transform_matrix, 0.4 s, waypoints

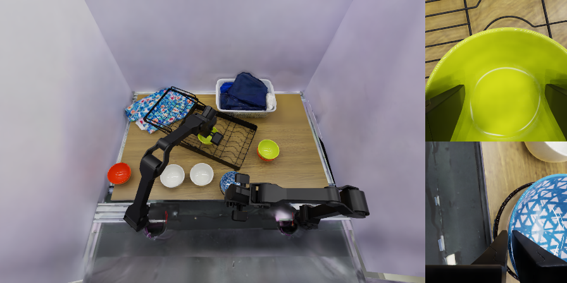R 91 -49 102, 28 35 -89, 96 -12 25, 2. L 431 58 70, 32 -22 -92, -58 -81 -1, 71. Camera -122 50 957, 50 -1 -87, -1 -100 1
right matrix: 0.020 0.960 0.280 0.091 0.927 -0.123 0.354 -0.049 0.374 0.252 -0.892 0.102; gripper: 0.002
left matrix: 0.746 -0.583 0.324 0.431 -0.538 -0.813 -0.223 0.058 0.393 -0.008 -0.920 0.070; gripper: 0.071

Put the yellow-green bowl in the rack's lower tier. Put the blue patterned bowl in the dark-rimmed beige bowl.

right matrix: 0.012 0.960 0.279 0.092 0.927 -0.115 0.356 -0.049 0.374 0.255 -0.892 0.080; gripper: 0.000
left matrix: 0.745 -0.581 0.328 0.432 -0.534 -0.814 -0.229 0.058 0.400 -0.004 -0.917 0.064; gripper: 0.086
